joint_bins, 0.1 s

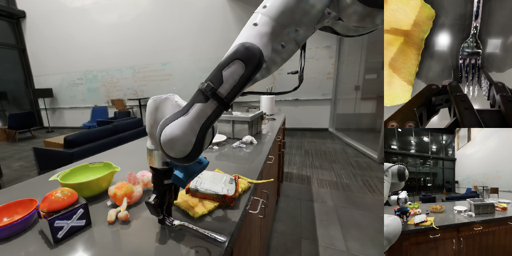R joints 37 31 7 -107 -5 143 8, 470 464 18, 4 6 -100, -63 78 2, 27. Camera -17 562 377, 90 -37 -21, -39 -92 -6

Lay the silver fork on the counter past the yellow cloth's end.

128 128 128 128 128 128 128 0
